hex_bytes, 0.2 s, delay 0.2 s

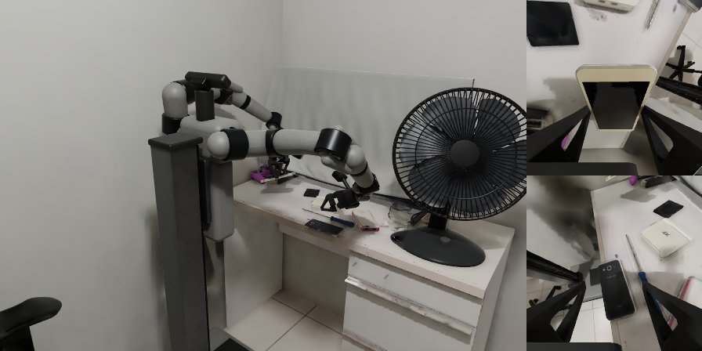R 259 619 1350, -55 63 55, 78 14 61, 89. L 73 603 1657, 3 97 -24, -34 -21 -92, 78. Camera 715, 0 34 94, 100 0 0

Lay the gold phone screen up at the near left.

7BD7FB80F82F77D7970007B87DD83D85379D7F13F7
